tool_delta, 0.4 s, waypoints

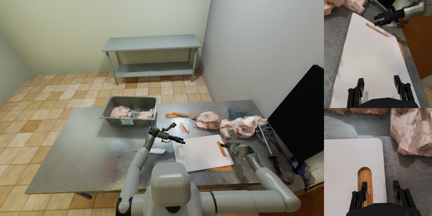R 510 1084 589, -8 77 64, 99 0 13, 51. L 146 1040 598, 94 32 -15, 9 -61 -78, 61. Camera 1123, -2 72 69, 100 3 0

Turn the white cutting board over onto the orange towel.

R499500500500500500499 L504500508500498500499
